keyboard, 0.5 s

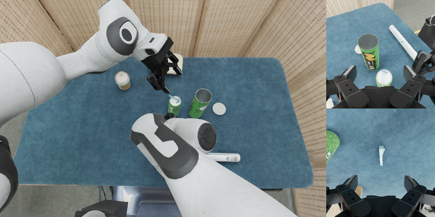R -30 705 192, -43 85 30, -56 0 -83, 85. L 44 584 340, 60 72 -33, -48 0 -88, 85. Camera 854, 0 93 37, 100 0 0

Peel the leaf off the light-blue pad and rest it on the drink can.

-
